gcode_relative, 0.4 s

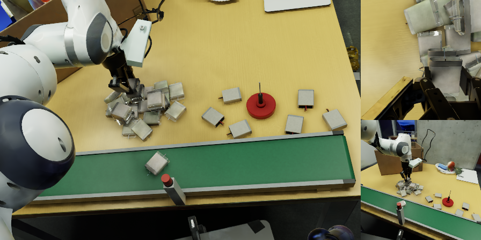R 757 62 76, 0 0 -100, -98 19 0, 40. Camera 109 -225 871, 53 16 -84, -6 -97 -22

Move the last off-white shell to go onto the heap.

G91 G1 X0.4 Y0.1 Z-0.9 A0.0 B0.0 C0.0 S0.6
